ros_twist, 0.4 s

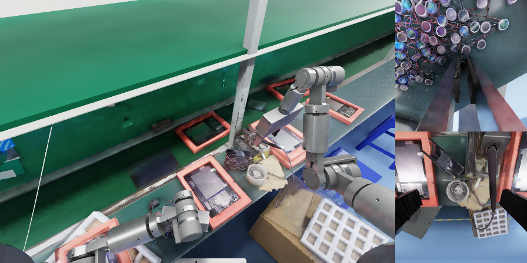R 577 -285 267, 12 8 -99, 54 -84 0, 96. L 302 38 13, 0 0 -100, -11 -99 0, 7. Base. Camera 61 0 842, 69 0 -72, 0 -100 1

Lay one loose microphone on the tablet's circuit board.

right_twist: {linear: {x: 0.000, y: 0.000, z: 0.000}, angular: {x: 0.00, y: 0.00, z: 0.00}}
right_gripper: {position: 0.096}
left_twist: {linear: {x: 0.023, y: -0.039, z: 0.092}, angular: {x: -0.03, y: -0.04, z: -0.13}}
left_gripper: {position: 0.002}
cmd_vel: {linear: {x: 0.000, y: 0.000}, angular: {z: 0.000}}
